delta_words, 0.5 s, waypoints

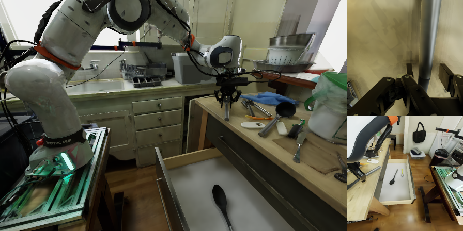R 302 296 731, 12 99 4, -95 11 30, 43. Camera 317, 1 44 90, 100 -2 0

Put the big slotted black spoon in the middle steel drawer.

R right 3 down 3 away 2 tipaway 1 tipright 1 close 40
